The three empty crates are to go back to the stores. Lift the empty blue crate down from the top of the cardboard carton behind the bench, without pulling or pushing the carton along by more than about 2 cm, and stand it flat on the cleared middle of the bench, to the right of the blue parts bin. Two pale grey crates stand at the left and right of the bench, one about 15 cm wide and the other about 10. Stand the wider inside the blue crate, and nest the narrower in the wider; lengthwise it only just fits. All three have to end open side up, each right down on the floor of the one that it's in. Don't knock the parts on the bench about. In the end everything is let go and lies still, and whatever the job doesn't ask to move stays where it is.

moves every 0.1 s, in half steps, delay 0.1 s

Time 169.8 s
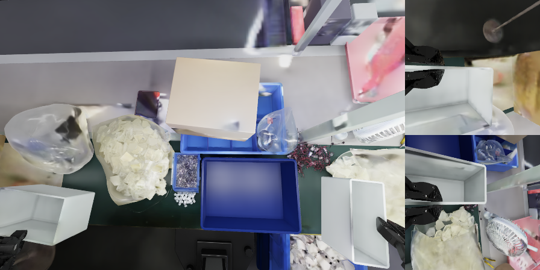C579 R629656212503585553600501492005e621607105 L331655195448585508517501599004e379560116

R497492516498464498496 L552488546502540498496
R488492525502462500496 L552494544502540498496
R490500521502460498496e502456496 L550496542500540500496
R489508511498460498496e504450496 L550496540500540500496
R491512507494462499496 L550498542500540500496
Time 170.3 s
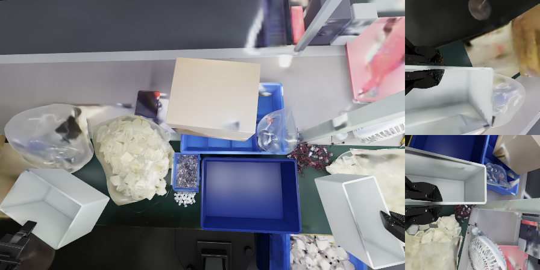C579 R628652217485584553596500526005e623602108 L343652206455585527551500586004e381561112

R497510510496464498496 L550498540500540498496
R495506512498464500496 L550498542500540498496
R495508510498464500496 L548498542502540500496
R495510512496462500496 L550496542502540500496
R495510512496462500496 L554498539500538498496
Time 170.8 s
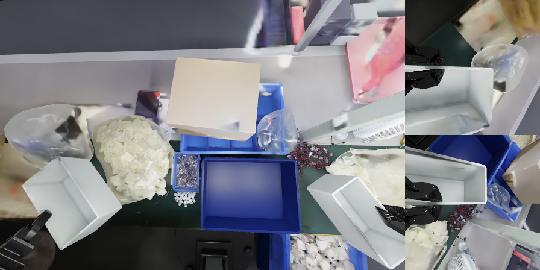C579 R625652221469584544581499558005e625595112 L355652216467585541578500562004e380561114

R497510512498464500496 L554496541500538498496e490498523
R497510512498464500496 L556498541500540498496e490498525
R495508514498464500496 L560500539500540498496
R495508516498464500496 L564500539500540498496
R495508514496464500496 L570498538500540498496
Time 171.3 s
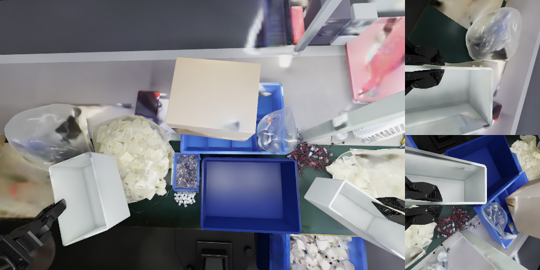C579 R623652225456584531556499583005e628594123 L369651226484585550595500530004e377562119

R497508514496466500496 L571498536500538498496
R499506510498480500496 L548498524500524498496
R501508508498486500496 L550500522500522498496
R497506506498482502496 L560500525500528498496
R497506508498484502496 L562502523500526496496
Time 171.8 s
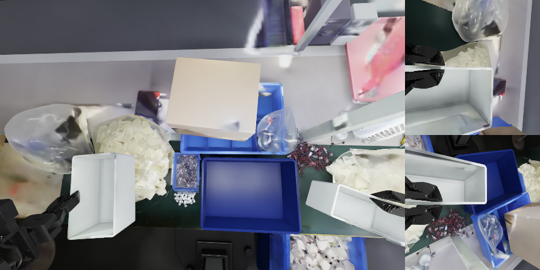C579 R622652228450585519534499594005e630594133 L382650233498585553600501503004e374565125

R500506502498494500496 L562500519500524498496
R502506498 L568500520500526500496e491506535
R500506498 L576500519500528496496e489508537
R500504498 L576502515498526498496
R502504498 L575502513498526498496
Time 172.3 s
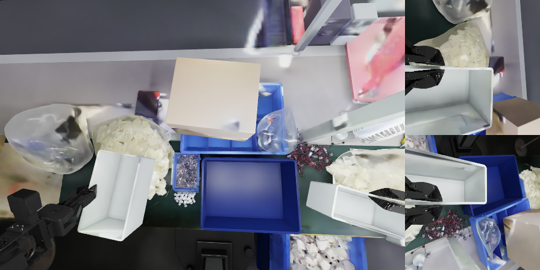C579 R621653229449585516529500596005e630595136 L398650238510585552598500481004e371569133

R500504498 L584502515500526496496
L559502509500518496496
L559502507500518498496
L567502506498520500496
L587500508498524496496
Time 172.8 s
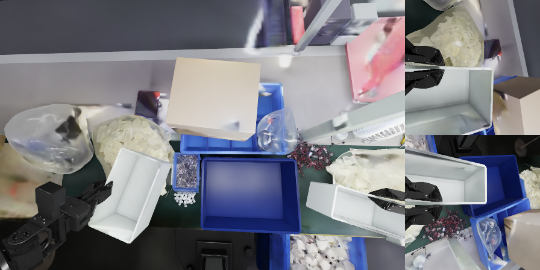C579 R621653228449585515529500596005e630595136 L412650241518585549593501463004e368575142

L565500506500518496496
L563498509500518496496e496548547
L565500506500520498496e502522550
L557500505499514494496
L554500503500514498496
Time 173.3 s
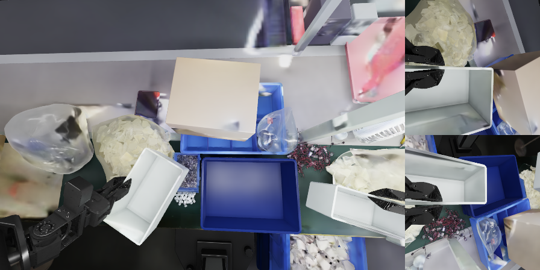C579 R621653228449585515530500596005e630595136 L428650243527585545585500448004e367582154

L544504500498514500496
L558504499496518500496
L564506502496520500496
L577504505498524500496e534446549
L554506501498516500496
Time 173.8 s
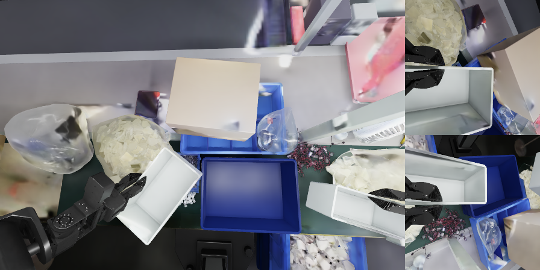C579 R621653228449585515530500596005e630595136 L442650245534585541577500436004e373568161

L556504499498516498496
L566502502498518498496
L577502503498522498496
L554504501498516498496
L554504501498514500496
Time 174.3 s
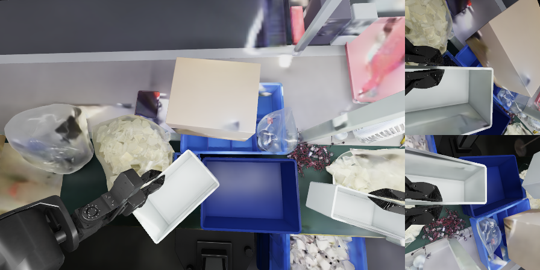C579 R621653228449585515530500596005e630595136 L458650247540585534565500424004e381560172

L564504502498516500496
L578500501498520498496
L554502499498514498496
L554502499498514498496
L564502500498516498496
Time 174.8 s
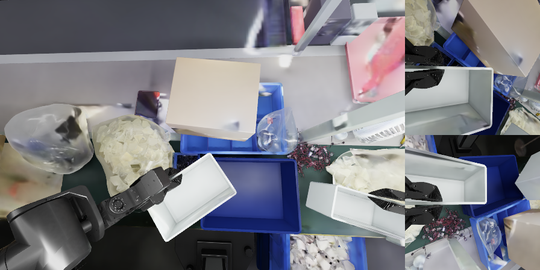C579 R621653228449585515530500596005e630595136 L472650247544585528553500415004e391554181

L578500499498520498496
L554502499498514500496
L554502499498512500496
L564502498498514498496e537504535
L578498497500518498496e543506538
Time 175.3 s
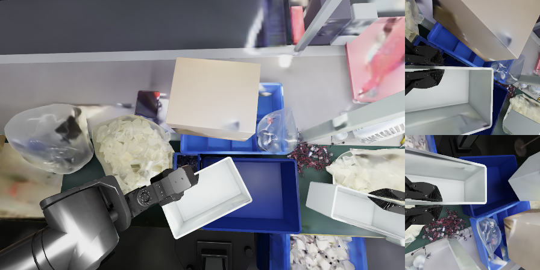C579 R621653228449585515530500596005e630595136 L488650248547585521540500408004e401552189

L556500497498512498496
L554500495498512498496
L564502496498516498496
L578500497498518498496
L556500499498512498496
